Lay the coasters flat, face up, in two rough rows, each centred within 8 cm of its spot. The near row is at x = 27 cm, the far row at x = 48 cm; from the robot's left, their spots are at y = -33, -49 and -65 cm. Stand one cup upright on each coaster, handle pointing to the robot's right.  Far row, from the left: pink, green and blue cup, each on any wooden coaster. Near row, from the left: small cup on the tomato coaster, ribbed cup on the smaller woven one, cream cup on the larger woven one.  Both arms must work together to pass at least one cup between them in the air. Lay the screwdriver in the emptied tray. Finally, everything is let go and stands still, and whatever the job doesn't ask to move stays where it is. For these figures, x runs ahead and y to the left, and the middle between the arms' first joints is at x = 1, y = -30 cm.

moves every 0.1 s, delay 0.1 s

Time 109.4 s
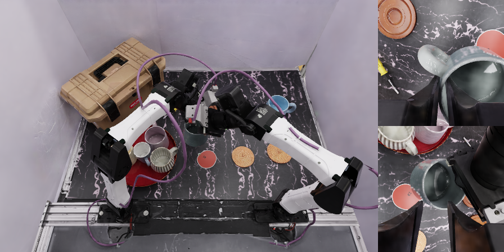C559 R505676354428565526503466594034 L502695375553582522528508404007

R494504492496495502500 L510489502503502495494
R496499493498496502500 L506493501502501497494
R497498495499498502500 L503497501
R499498498
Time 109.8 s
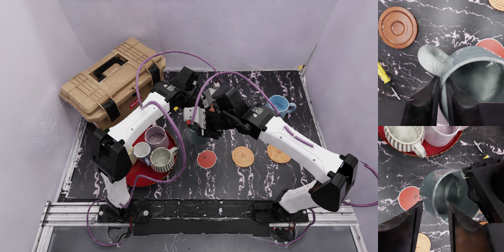C559 R503678352427565520499470595034 L506692375558579522526508404007

hold
R501498500
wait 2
R502499501
R502499501
R501499501
R501498500
R501498500
R499499502500504499500
R496500504499508499500
